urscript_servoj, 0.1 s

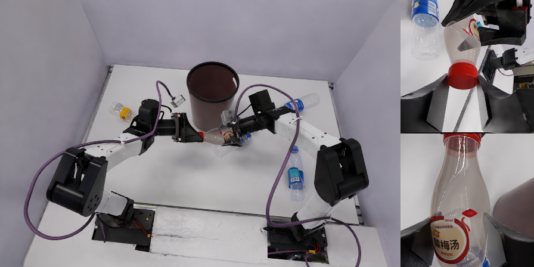R joints 26 100 70 -31 -57 -70, 297 -20 142, -13 87 -48, 94 26 20, 56. L joints -16 81 38 18 55 -36, 269 69 174, 27 -93 -25, -48 -35 81, 39. Camera -142 38 900, 51 3 -86, 9 -100 2
servoj([0.4584, 1.7463, 1.2248, -0.5425, -0.9930, -1.2165]) # right
rq_move(87) # right
servoj([-0.2832, 1.4121, 0.6597, 0.3127, 0.9566, -0.6249]) # left
rq_move(139) # left

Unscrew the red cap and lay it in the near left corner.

servoj([0.4596, 1.7455, 1.2251, -0.5427, -0.9998, -1.2157]) # right
rq_move(209) # right
servoj([-0.2505, 1.4503, 0.6458, 0.3468, 1.0032, -1.0301]) # left
rq_move(255) # left
